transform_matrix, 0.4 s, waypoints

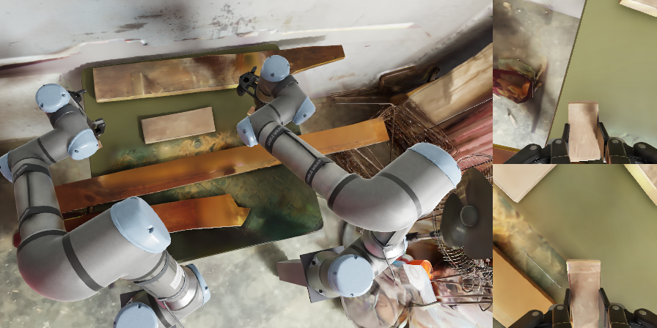R 586 -179 100, -1 0 -100, 74 -68 -1, 32. L 590 401 98, 0 0 -100, 29 -96 0, 33. Camera 120 86 1239, 25 -15 -96, -20 -97 10
right matrix: 0.678 0.735 -0.006 0.586 0.735 -0.678 0.002 -0.179 -0.003 -0.006 -1.000 0.100; gripper: 0.032
left matrix: 0.957 0.289 0.000 0.590 0.289 -0.957 0.001 0.401 0.001 -0.001 -1.000 0.098; gripper: 0.033

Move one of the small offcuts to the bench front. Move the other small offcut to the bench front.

right matrix: 0.897 0.442 -0.006 0.454 0.442 -0.897 0.002 -0.222 -0.005 -0.004 -1.000 0.100; gripper: 0.000
left matrix: 0.957 0.289 0.003 0.591 0.289 -0.957 0.002 0.401 0.003 -0.001 -1.000 0.100; gripper: 0.000
